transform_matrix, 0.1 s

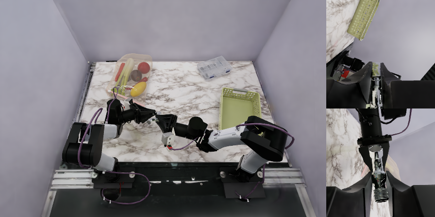R 211 91 184, 26 97 0, 44 -12 89, 24. L 269 122 155, 44 -88 -20, 45 3 89, 16. Camera -172 63 918, 52 0 -86, 0 -100 -1
right matrix: -0.859 0.441 0.261 0.211 0.233 -0.117 0.965 0.091 0.457 0.890 -0.002 0.184; gripper: 0.024
left matrix: 0.775 0.452 0.442 0.269 0.482 0.029 -0.876 0.122 -0.409 0.891 -0.195 0.155; gripper: 0.016

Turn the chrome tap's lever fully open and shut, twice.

right matrix: -0.855 0.448 0.260 0.211 0.237 -0.108 0.965 0.090 0.461 0.887 -0.014 0.184; gripper: 0.000
left matrix: 0.784 0.437 0.442 0.270 0.484 0.017 -0.875 0.122 -0.390 0.899 -0.198 0.157; gripper: 0.000
